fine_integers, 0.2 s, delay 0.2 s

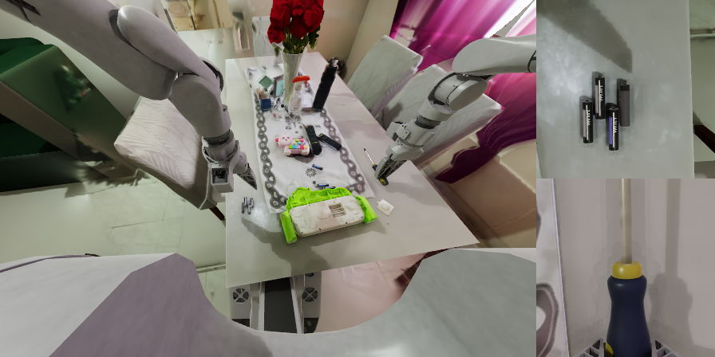R 392 -462 39, -15 0 -99, 8 -100 -1, 25. L 297 134 122, 0 1 -100, -8 100 1, 118. Base. Head 0 58. Camera 47 24 588, 52 0 -85, -1 -100 -1
39151,-46192,3867,-31216,-1308,2387,2514,29682,13444,12166,-1278,31341,103,11780,0,0,0,0,10070

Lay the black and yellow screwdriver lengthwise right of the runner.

39814,-46303,2702,-31318,-1325,2190,1778,29674,13449,12160,-1285,31343,102,12000,0,0,-1,0,10071
